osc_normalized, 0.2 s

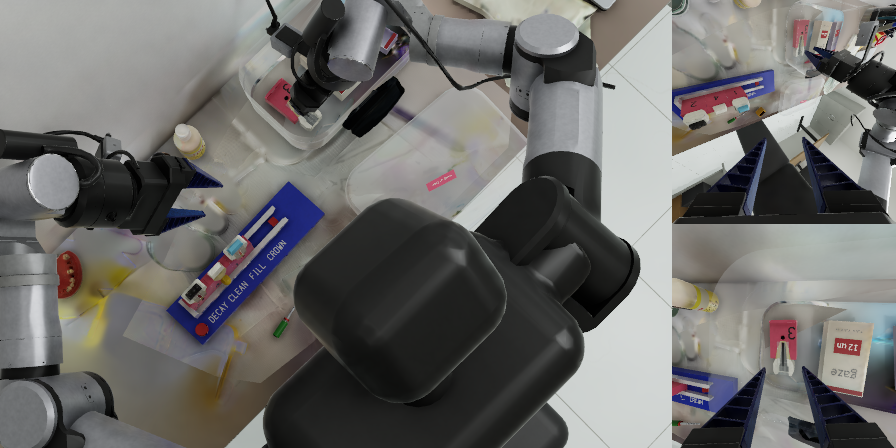R 438 -232 68, 26 24 -94, 14 -97 -21, 54. L 372 18 274, -30 -57 -77, 12 -82 56, 54. Camera 55 67 1439, 14 -13 -98, -69 -72 0

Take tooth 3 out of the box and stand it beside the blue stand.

[0.025, 0.022, -0.093, 0.000, 0.001, -0.026, -0.17, 0.000, 0.000, 0.000, 0.000, 0.000, 0.000, -0.03]
